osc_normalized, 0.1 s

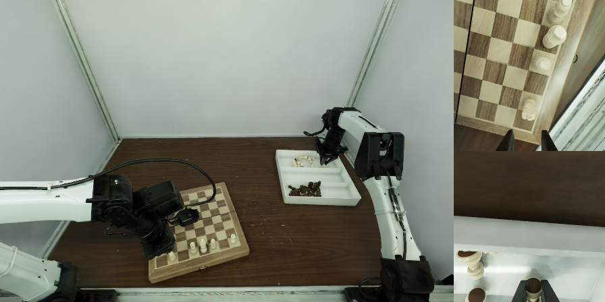R 519 -416 24, 7 0 -100, 4 -100 1, 14. L 109 164 105, 14 -19 -97, -86 -51 -3, 24. Camera -177 6 656, 78 0 -63, -1 -100 -1

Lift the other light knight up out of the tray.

[-0.009, -0.005, -0.003, -0.002, 0.011, -0.009, 0.37, 0.000, 0.000, 0.000, 0.000, 0.000, 0.000, 0.48]
